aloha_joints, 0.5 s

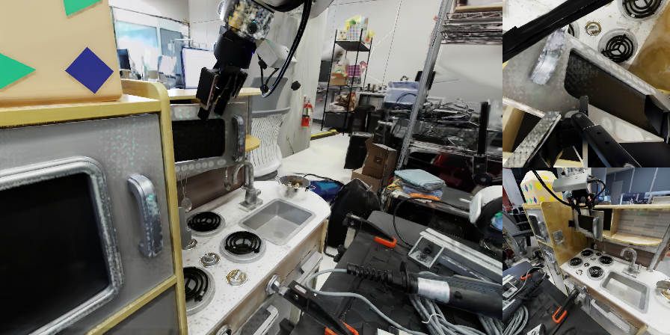R joints 24 10 -19 -127 18 160 -29, 640 54 390, 39 9 -92, -32 95 -4, 58. Camera 231 401 473, 60 -71 -36, -75 -66 4
[0.424, 0.177, -0.335, -2.222, 0.320, 2.800, -0.508, 0.68]

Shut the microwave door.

[0.351, 0.333, -0.304, -2.023, 0.400, 2.774, -0.478, 0.68]
